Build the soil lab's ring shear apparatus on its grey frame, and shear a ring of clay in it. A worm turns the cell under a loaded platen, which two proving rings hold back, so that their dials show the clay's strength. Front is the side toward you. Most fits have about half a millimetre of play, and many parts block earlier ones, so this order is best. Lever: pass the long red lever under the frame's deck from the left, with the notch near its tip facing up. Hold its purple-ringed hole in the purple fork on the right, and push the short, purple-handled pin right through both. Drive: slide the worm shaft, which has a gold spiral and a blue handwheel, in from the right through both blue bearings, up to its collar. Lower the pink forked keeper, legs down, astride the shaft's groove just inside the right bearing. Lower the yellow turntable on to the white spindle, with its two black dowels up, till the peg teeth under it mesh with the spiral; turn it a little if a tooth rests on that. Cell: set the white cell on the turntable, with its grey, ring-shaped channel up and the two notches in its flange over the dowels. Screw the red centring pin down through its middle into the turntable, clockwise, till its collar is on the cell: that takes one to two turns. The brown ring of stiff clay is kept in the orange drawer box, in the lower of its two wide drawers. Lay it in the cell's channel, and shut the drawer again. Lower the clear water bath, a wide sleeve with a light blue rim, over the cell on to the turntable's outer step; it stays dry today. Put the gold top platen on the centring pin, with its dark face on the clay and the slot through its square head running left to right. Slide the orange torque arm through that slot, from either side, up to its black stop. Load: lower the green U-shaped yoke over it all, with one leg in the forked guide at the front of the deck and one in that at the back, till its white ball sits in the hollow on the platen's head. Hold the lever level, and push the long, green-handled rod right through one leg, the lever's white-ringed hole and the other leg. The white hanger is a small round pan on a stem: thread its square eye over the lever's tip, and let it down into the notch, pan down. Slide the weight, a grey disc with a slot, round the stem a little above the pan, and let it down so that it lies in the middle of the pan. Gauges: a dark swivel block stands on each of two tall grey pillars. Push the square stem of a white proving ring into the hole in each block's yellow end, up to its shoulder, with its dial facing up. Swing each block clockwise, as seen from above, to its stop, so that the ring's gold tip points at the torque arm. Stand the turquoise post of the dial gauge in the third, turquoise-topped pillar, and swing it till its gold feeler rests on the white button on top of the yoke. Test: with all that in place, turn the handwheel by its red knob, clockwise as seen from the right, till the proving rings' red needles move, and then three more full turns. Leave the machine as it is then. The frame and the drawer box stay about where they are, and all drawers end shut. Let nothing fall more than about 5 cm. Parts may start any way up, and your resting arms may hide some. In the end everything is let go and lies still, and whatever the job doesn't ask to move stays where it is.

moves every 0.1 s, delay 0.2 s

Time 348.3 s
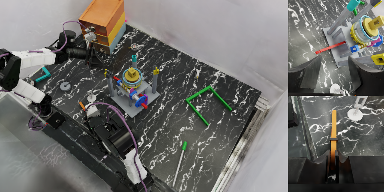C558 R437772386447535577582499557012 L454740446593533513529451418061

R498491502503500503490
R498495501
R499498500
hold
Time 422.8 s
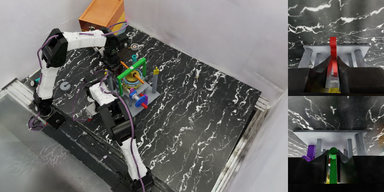C558 R469765406522595522431500572016 L469763445498600502571500570010

hold
R501500500500500499516 L501499501500500500517
R501500500500500499516 L501499501500500500517
R501500500500500499515 L501500501500500500516
R494501495 L498504499
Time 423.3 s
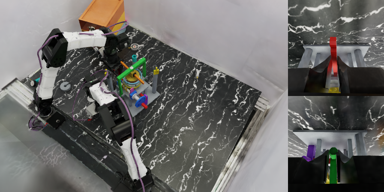C558 R470765407524595522432500573022 L469763445498600502571500570017

R488500492498497502500 L496505498
R489500492498497502500 L496505499
R490500493498498502500 L496505499
R489489491498498502500 L495494499
R487478489498498503500 L495483500
R486472488501501505500 L493476500
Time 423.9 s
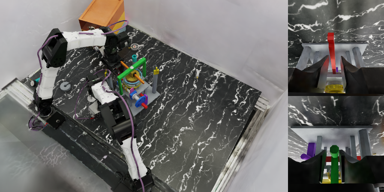C558 R472765408525594523433500574030 L470762446499600502571499570026

R488469488504505507500 L492470502
R488474486510511513505 L484474501501499501500
R487479486515516518505 L475478498500498502500
R483486482521522527510 L462482494500498502505
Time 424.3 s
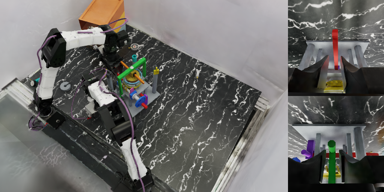C558 R468760407524594525432498573031 L468758444497600501571502570026

R479491482525527534507 L449487488500498503505
R473492484527530541511 L442488478502502501511
R469490489529531547507 L443485472504506498507
R467488491528530552508 L448487474508510496512
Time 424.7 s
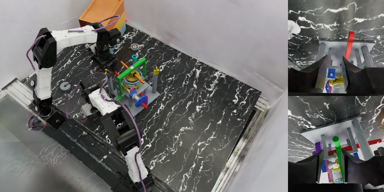C558 R466757400514592538448474582041 L457753441495600499569504573031

R467487492526529555500 L454491480510512495507
R467484494523525554500 L462500487509513497507
R467482496520521551500 L467507491507512499500
R470482498516516544500 L480508491502512501500
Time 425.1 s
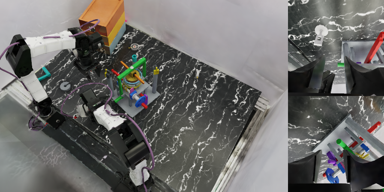C558 R462756394494582558487442581050 L439749429498600503573500568044

R475483499513511537500 L488507489499511501500
R480486501509507528500 L500502487497511500500
R484488502507503520500 L504501482494511500500
R486490502505501514500 L505499485495509499500
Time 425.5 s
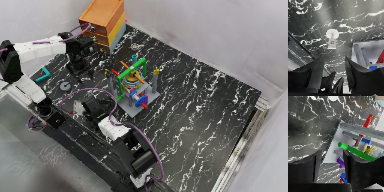C558 R457754392480568570520433571050 L432750425498600504579499561045

R488492501503500511500 L504499489496506499500
R490494499502499509500 L502500495497504500500
R491495498502499508500 L502500498498503500500
R493495498502499507500 L501500499499503500500
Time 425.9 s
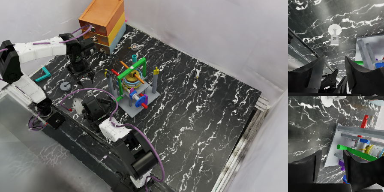C558 R455752393477564573528432568050 L433750421499600501582500557045

R495496499502499505500 L502500499499503500500
R497497501501499503500
R498499501
hold
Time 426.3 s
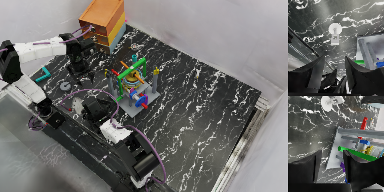C558 R454751393472561574531433567050 L433750421499600500583500556045

R502501500
R502501500
R502501500
R502501500
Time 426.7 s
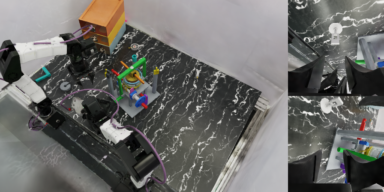C558 R453751393471561574532433567050 L433750421499600499584501555045

R502501500
R502501500
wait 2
L500511499500500500507
L501521498500500500507
L501531498500500500507
L501537498
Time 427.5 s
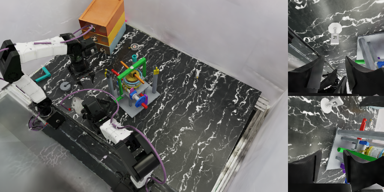C558 R453751393471561574532433567050 L433750421499600499584501554049

L503534500
L506529501
L506523502502499498500
L506519502502498498500
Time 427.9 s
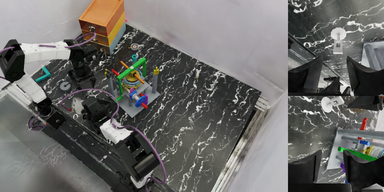C558 R453751392472561574532433568050 L432759419497600498585504553054

L504514502502498498500
L502510502501497499500
L500507501501497499500
L500506501501497500500
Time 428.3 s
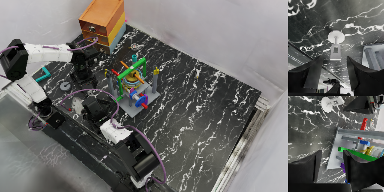C558 R453751392472561574531433568050 L434763419498600498585502552054

L499506501501497500500
L499506500
L498505500500498500460
L499503501500498500460
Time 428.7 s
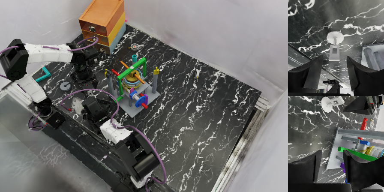C558 R453751392472561574531433568050 L434764419499600499585502553054

L500501501501499500460
L500500501501499500479
L499500501500500500479
L499500501500500500479
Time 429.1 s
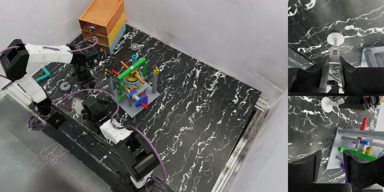C558 R453751392472561574531433568050 L434765419499600499584502554022

L499491501
L499483500
L499477500
L500471501
L500475501
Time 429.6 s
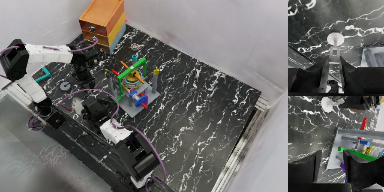C558 R453751392472561574531433568050 L434764419498600499584502554022

L498481500
L497488499
L498490499
L499490500
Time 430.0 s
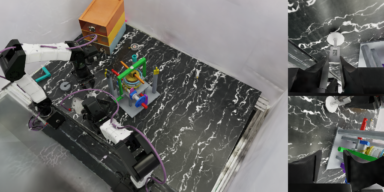C558 R453751392472561574531433568050 L435760419499600499584501554022

L500490501
L500491501
L500494501
L500497500
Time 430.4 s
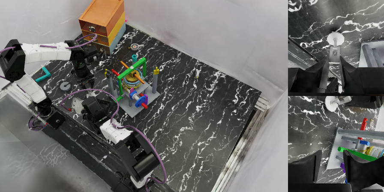C558 R453751392472561574531433568050 L434759419498600499584502554022

hold
hold
hold
hold
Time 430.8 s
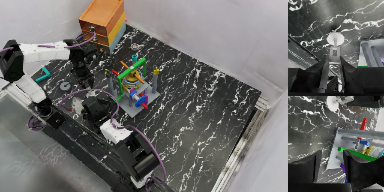C558 R453751393472561574531433567050 L434757419499600499584501554022

L505495507501498495490
L510489513502495490490
L513489523504495489490
L516490530506497488490
L517498538505499493490
L517505544503501498490
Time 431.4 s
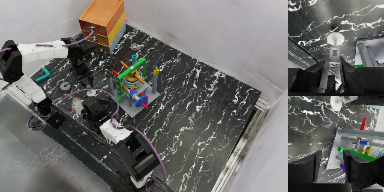C558 R453751393472561574531433567050 L435755422503600501581497558022

L515510543501502501490
L515511545498500503490
L514508544497498503490
L515504547495496503490
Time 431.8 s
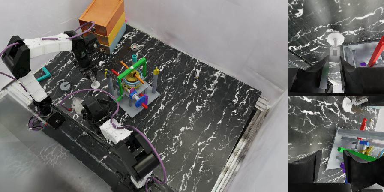C558 R453751393472561574531433567050 L439755434505600503580495560022

L508505532495497503490
L509508527494497503490
L512509523494496503490
L516509526495495502490
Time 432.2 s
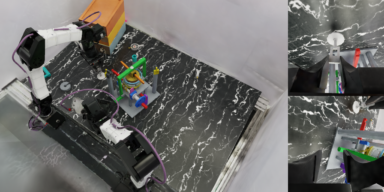C558 R453751393472561574531433567050 L444756449503600502577496564022

L519513526496494501490
L516514519497494502490
L513512513497494502490
L514511506498495502490
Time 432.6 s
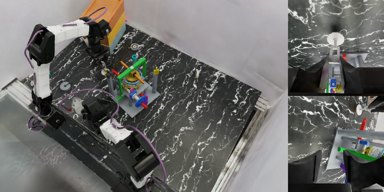C558 R453751393472561574531433567050 L450758457502600500575499566022

L513510500498496502490
L510509497498496502490
L510508494498497501490
L509507492498498501490
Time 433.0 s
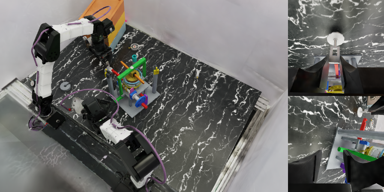C558 R453751393472561574531433567050 L454759461501600499573499569022

L508507491
L508507491
L507507492
L507507492
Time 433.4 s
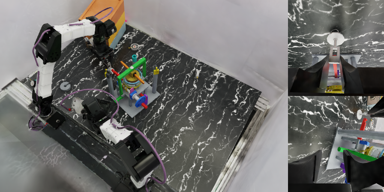C558 R453751393472561574531433567050 L456759459501600499572499569022

L506507493
L506507493
L505507494
L504507495
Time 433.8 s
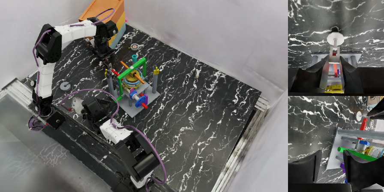C558 R453751393472561574531433567050 L457759458501600499572500569022

L503507496
L502507497
L502507497
L502506497
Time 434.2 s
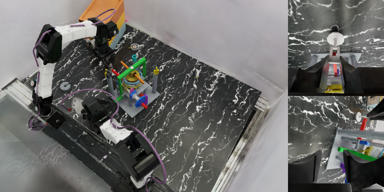C558 R453751393472561574531433567050 L458759457501600499572500570022

L501505497
L501503498
hold
hold
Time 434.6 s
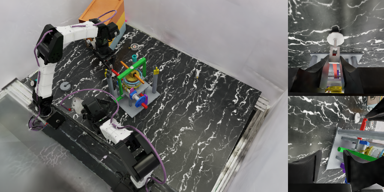C558 R453751393472561574531433567050 L458761457500600498571501570022

hold
L500500498
L500499496500500501490
L501499495
L501499495
L500499497
L498499499
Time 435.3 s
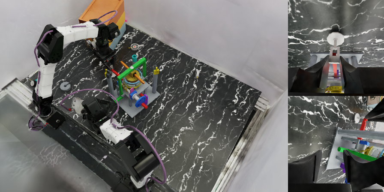C558 R453751393472561574531433567050 L459761456500600498571501570022

L497499500
L497499499
L497499499
L497499499
L497499499
L497499500
L498499500
L498499500
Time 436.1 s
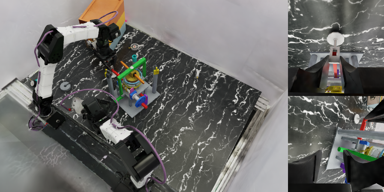C558 R453751393472561574531433567050 L459761455500600498571502570022

hold
hold
hold
hold
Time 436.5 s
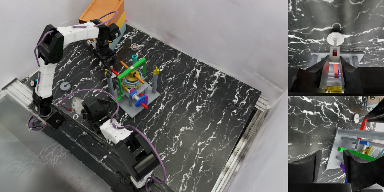C558 R453751393472561574531433567050 L459761455499600497571502570022

hold
L500498501
L501498501
L501498501501501499490
L501497501
L501497502
L501497501
L501497502
L501497501
L501498502
L501498501
L501498501
L501498501
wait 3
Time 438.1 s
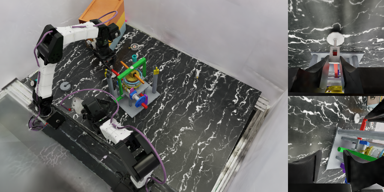C558 R453751393472561574531433567050 L459760455499600498571502570022

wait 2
L501500500
L502500499
L502500499
L503500498
L503500498
L505501496
L507501494
L509500492
L510500491
L511500490
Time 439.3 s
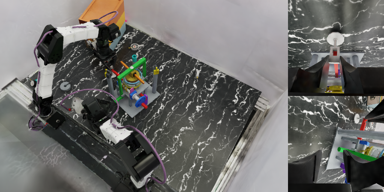C558 R453751393472561574531433567050 L459760455499600499572502569022

L511500490
L511500491498499497490
L511499491498499497490
L510499491497499497490
